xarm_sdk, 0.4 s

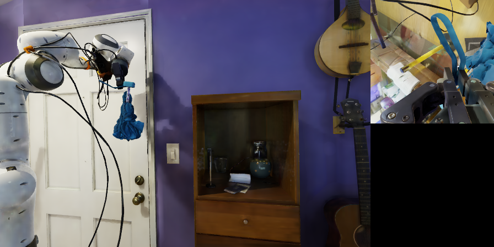R 339 -68 64, -44 -55 -72, 63 38 -68, 13. Camera -155 -722 -97, 84 55 -1, 55 -84 -2
arm.set_servo_cartesian([339.1, -67.9, 63.5, -136.6, 10.2, 130.7])
arm.set_gripper_position(124)

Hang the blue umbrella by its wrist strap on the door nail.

arm.set_servo_cartesian([339.1, -67.8, 63.5, -136.7, 10.2, 130.8])
arm.set_gripper_position(0)
